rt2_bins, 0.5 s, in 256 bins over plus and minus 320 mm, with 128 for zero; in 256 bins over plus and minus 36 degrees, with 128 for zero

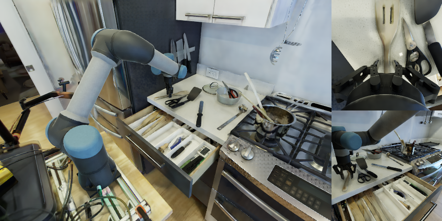R 699 286 21, 0 0 -100, -44 -90 0, 45. Camera -62 -504 641, 55 60 -58, 72 -69 -3

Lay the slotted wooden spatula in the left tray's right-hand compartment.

0 128 128 128 128 128 128 120
